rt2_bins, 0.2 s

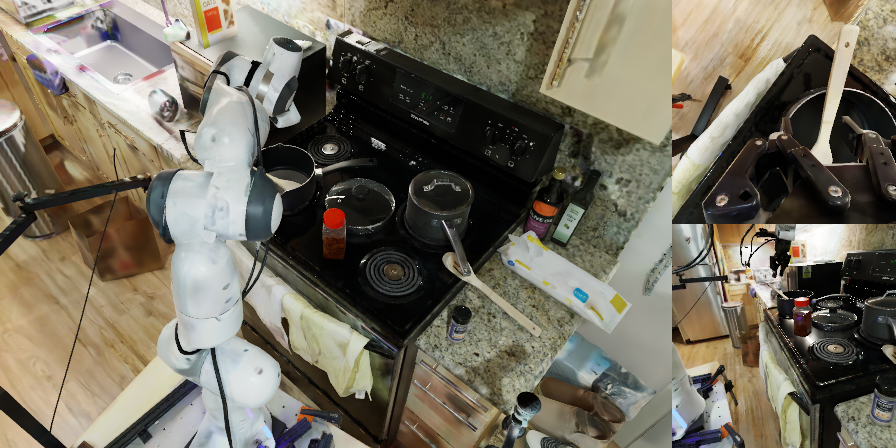R 520 311 268, -14 30 -94, 89 45 2, 53. Camera -278 -433 1167, 57 35 -74, 52 -85 0

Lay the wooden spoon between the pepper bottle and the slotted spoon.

0 132 131 128 129 129 125 101
